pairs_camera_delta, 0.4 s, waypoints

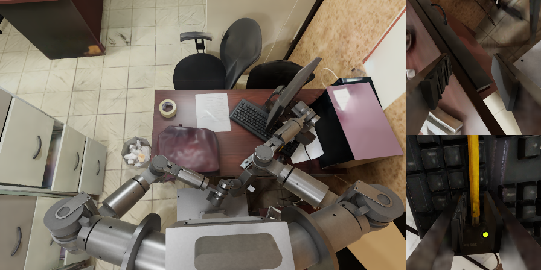R 530 22 1261, 1 31 95, -73 -64 21, 16. L 291 278 1188, 63 16 76, -54 80 27, 39. Camera 1259, -1 -32 -95

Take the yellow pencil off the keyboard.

R: position x=+0 y=+0 z=+0 rotation rx=+0.1 ry=+0.0 rz=+0.1 grip=-16 | L: position x=+0 y=+0 z=+0 grip=+1
